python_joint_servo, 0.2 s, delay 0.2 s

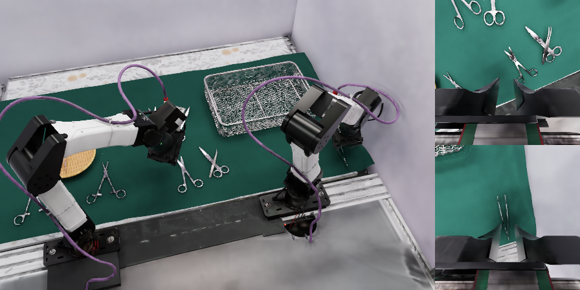R joints -59 75 35 -25 -13 -46, 146 -518 33, 42 -23 -88, -21 -96 16, 32. L joints -61 87 57 -35 -15 -28, 182 33 84, 44 -24 -87, -48 -88 0, 35. Camera -510 49 1008, 60 -14 -78, -23 -97 0
right.servo_j([-1.023, 1.301, 0.604, -0.439, -0.232, -0.795])
right.gripper.move(0.032)
left.servo_j([-1.072, 1.517, 1.001, -0.605, -0.268, -0.497])
left.gripper.move(0.035)

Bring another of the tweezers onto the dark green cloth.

right.servo_j([-1.017, 1.334, 0.561, -0.395, -0.203, -0.791])
left.servo_j([-1.139, 1.741, 1.268, -0.721, -0.286, -0.577])
left.gripper.move(0.029)
